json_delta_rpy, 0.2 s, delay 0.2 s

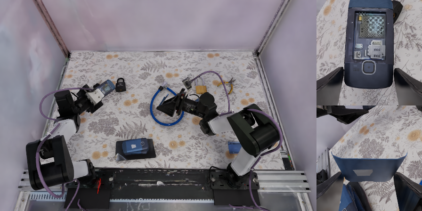R 287 -3 163, 38 92 2, 72 -29 -63, 58. L 358 306 130, 81 -48 -34, -58 -61 -54, 57. Camera -176 -5 950, 50 2 -86, 1 -100 -2

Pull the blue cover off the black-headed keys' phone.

{"right": {"position": {"x": -9.0, "y": -0.4, "z": 0.3}, "rotation": {"roll": -2.5, "pitch": -12.0, "yaw": 7.6}, "grip": 0.20}, "left": {"position": {"x": -5.3, "y": 23.1, "z": -25.0}, "rotation": {"roll": -6.2, "pitch": 8.5, "yaw": 5.6}, "grip": 0.20}}
